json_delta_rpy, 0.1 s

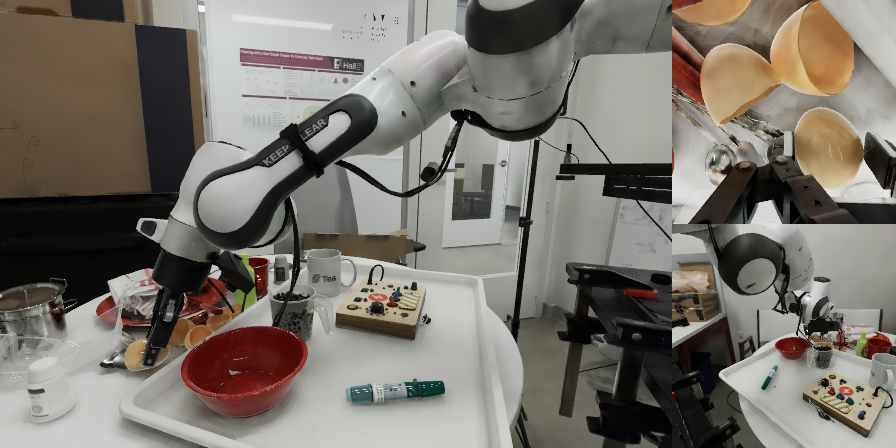R 808 171 28, 27 29 -92, -74 67 -1, 49. Camera 345 492 322, 40 -90 -19, -91 -41 0

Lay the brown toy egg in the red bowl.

{"arm": {"position": {"x": 0.4, "y": -0.1, "z": 0.3}, "grip": 0.11}}
